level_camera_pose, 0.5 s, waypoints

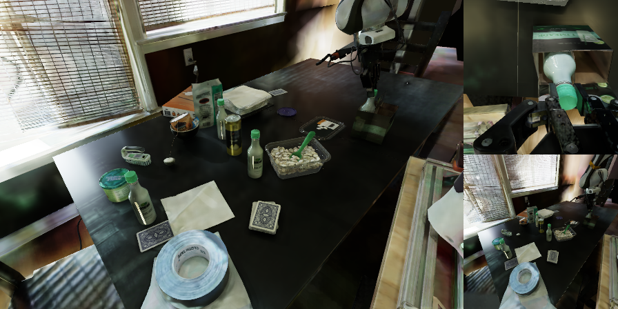R 480 347 809, 24 95 -18, 66 -2 75, 26. Camera 520, -3 59 81, 100 5 0
R620587452524595482566498575026

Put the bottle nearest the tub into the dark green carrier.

R620590453521596480568500574000
